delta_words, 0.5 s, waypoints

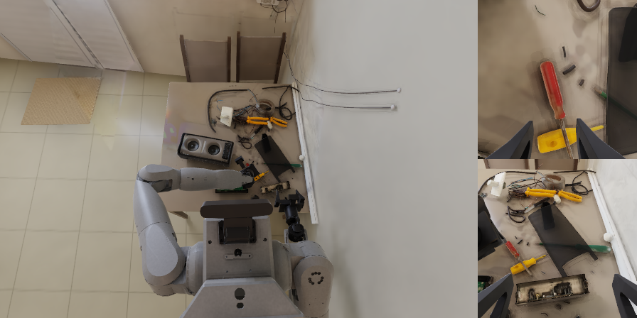R 251 1167 231, -3 40 91, 100 0 4, 89. L 80 1328 391, 13 86 49, 82 -37 43, 37. Camera 1413, 1 95 33, 100 -1 0

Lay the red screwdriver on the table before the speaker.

R right 0 tipaway 0 L right 13 down 14 near 7 ccw 2 tipright 2 close 1
